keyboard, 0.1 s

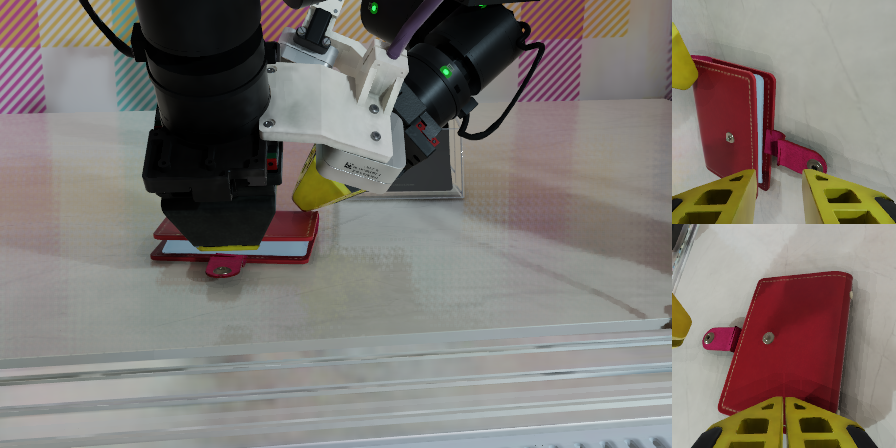R -18 165 600, -72 57 -40, -20 39 90, 0. L -60 152 510, 3 83 55, 2 55 -84, 23. Camera 197, 0 30 95, 100 0 0

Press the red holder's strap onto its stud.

R> a6 r1 w1 q1 l1 L> a2 f4 s2 x1
